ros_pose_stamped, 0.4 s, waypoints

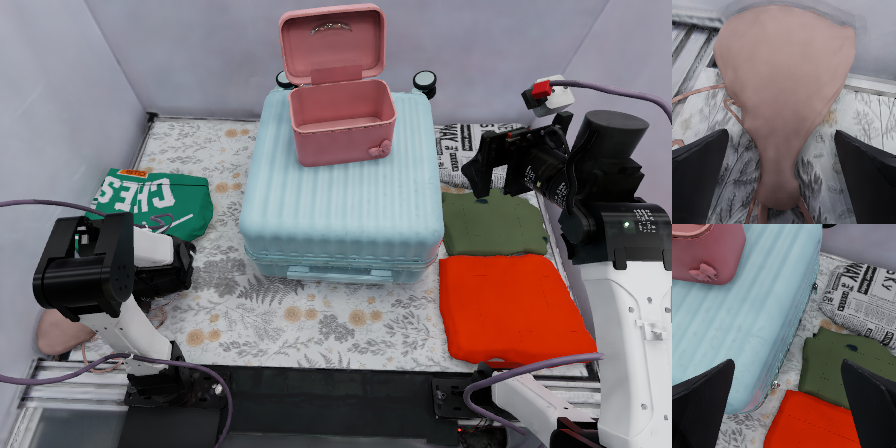R 314 -247 376, 86 32 -39, 35 -94 0, 89. L 157 484 32, -23 94 -25, 97 24 -2, 89. Camera -97 -3 847, 51 0 -86, 3 -100 1
right_pose: {position: {x: 0.3144, y: -0.2474, z: 0.3759}, orientation: {x: -0.819, y: -0.150, z: -0.545, w: 0.098}}
right_gripper: {position: 0.0887}
left_pose: {position: {x: 0.1572, y: 0.4837, z: 0.0319}, orientation: {x: -0.493, y: -0.617, z: -0.373, w: 0.487}}
left_gripper: {position: 0.0894}

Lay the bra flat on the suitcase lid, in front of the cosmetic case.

right_pose: {position: {x: 0.3145, y: -0.2474, z: 0.3760}, orientation: {x: -0.818, y: -0.150, z: -0.546, w: 0.098}}
right_gripper: {position: 0.0894}
left_pose: {position: {x: 0.1578, y: 0.4898, z: 0.0138}, orientation: {x: -0.480, y: -0.600, z: -0.395, w: 0.505}}
left_gripper: {position: 0.0898}
